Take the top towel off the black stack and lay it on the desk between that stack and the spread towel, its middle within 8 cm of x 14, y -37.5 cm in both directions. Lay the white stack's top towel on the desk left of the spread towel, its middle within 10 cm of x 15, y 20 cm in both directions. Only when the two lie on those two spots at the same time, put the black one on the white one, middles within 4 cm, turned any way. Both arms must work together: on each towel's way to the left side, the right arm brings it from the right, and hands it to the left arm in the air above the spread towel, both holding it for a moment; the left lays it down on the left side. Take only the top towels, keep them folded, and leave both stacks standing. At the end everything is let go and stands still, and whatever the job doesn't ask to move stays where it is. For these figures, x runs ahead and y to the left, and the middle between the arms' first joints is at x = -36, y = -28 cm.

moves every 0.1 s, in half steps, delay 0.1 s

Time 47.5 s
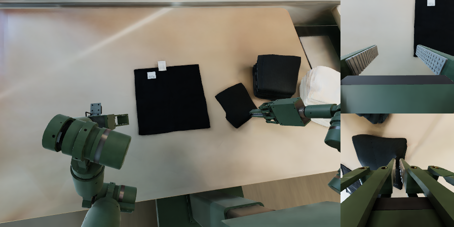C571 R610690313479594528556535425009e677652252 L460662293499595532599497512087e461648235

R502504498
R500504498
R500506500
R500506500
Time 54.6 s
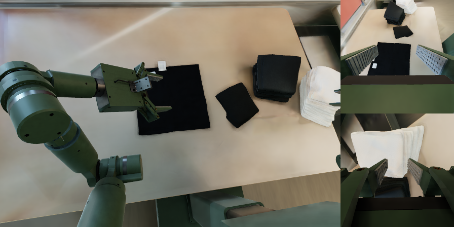C571 R689665324511595530468532411048e689647262 L508631306568568528528511405087e466636250

R500512500
R498508500
R500506500
R500508502
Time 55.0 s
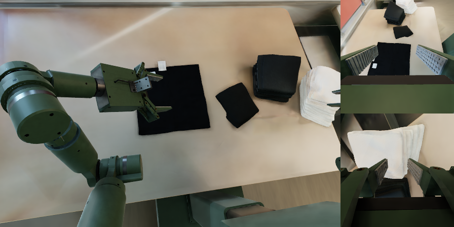C571 R689667325511595530467532411048e690648261 L508631306568568528528511405087e466636250

R502508502
R502508500
R500506500
R500506500
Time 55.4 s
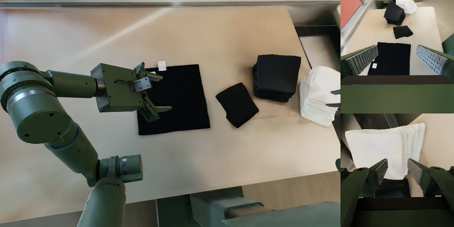C571 R689669325511595530467532411048e690648260 L508631306568568528528511405087e466636250

R500506502
R502506500
R502504500
R500504500
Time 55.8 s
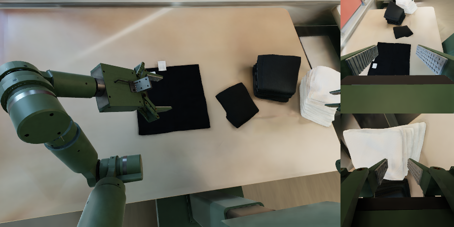C571 R689670325511595530467532411048e690649259 L508631306568568528528511405087e466636250

R500506502
R500506502
R500504500
R502504500
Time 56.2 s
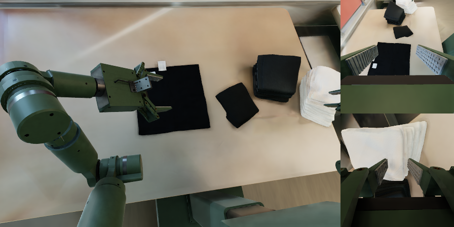C571 R689671326511595530467532411048e690649258 L508631306568568528528511405087e466636250

R502506500
R500506500
hold
hold
